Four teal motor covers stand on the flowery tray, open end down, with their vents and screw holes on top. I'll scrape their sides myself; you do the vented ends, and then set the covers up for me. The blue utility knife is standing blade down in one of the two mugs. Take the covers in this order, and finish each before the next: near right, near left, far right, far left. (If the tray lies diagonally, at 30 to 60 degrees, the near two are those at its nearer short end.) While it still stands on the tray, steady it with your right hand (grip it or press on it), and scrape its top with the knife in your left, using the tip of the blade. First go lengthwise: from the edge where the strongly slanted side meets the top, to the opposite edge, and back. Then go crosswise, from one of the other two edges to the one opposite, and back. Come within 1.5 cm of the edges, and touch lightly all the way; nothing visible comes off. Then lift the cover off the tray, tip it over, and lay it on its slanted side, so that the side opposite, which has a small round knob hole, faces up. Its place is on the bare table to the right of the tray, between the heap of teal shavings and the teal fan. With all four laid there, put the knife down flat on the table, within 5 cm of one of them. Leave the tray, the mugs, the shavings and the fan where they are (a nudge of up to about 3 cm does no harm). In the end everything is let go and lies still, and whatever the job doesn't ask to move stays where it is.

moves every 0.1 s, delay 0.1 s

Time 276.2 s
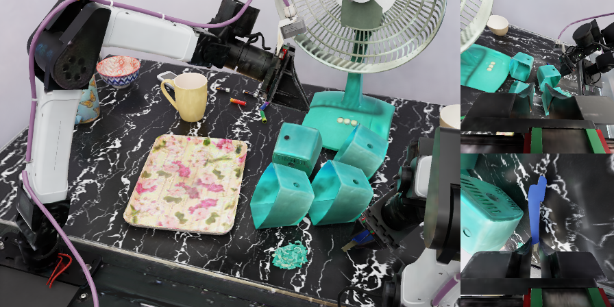C537 R561673414480585549559551438029 L541628457593531481488478403025

R500500501
R500499501
R501498501
hold
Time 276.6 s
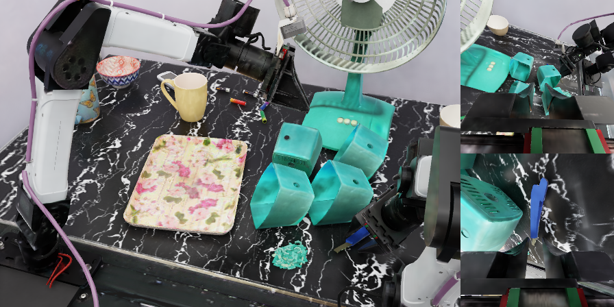C537 R561674413480585549559550437031 L541628457593531481488478403025

R503488495
R505478489
R508464481
R509452476
R505463480
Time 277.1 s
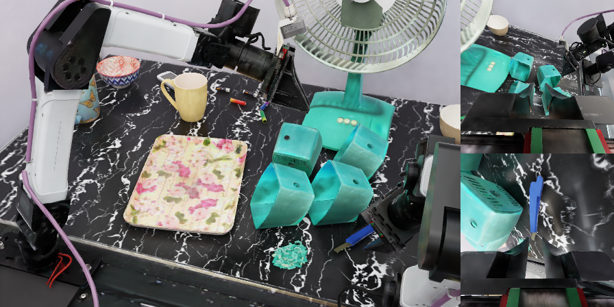C537 R564666410481584552557552437031 L541628457593531481488478403025

R500480483498497500500
R495497486495496501500
R496501491496497501500
R497499496499497500500
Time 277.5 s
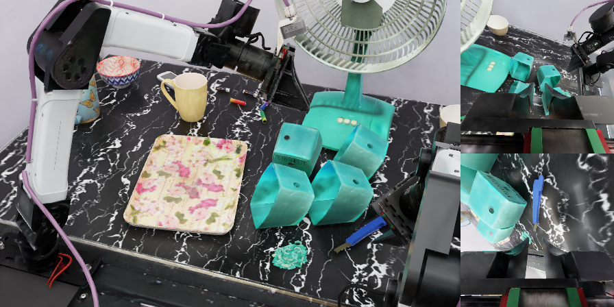C537 R564661406481584550557551436031 L541628457593531481488478403025

R498498499
R499498501
R500497502
R501497502
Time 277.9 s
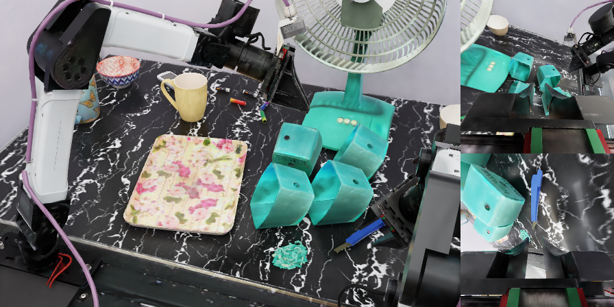C537 R564661406480585549558551437031 L541628457593531481488478403025

R501497502
R501498502
R501499501
hold
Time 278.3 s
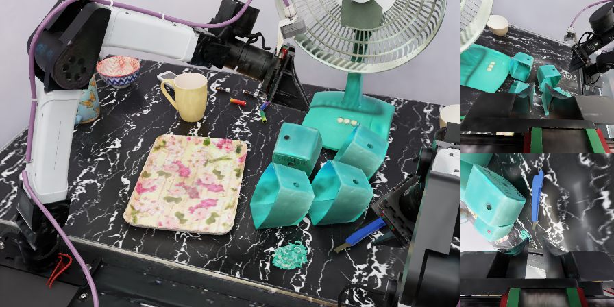C537 R564661406480584550559551437031 L541628457593531481488478403025

hold
hold
hold
hold
